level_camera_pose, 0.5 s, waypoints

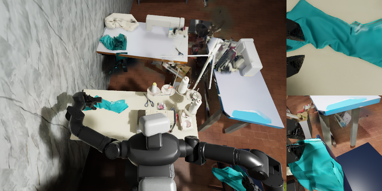R 689 1175 -26, 24 77 58, -38 63 -68, 9. L -490 1335 590, 8 99 12, 2 12 -99, 29. Camera 1408, -1 88 47, 100 1 0
R672794244524577558462563432009 L377834397508599512502512401029

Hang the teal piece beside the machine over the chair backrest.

R668819249527583549478555419000 L377834397508599512502512401030
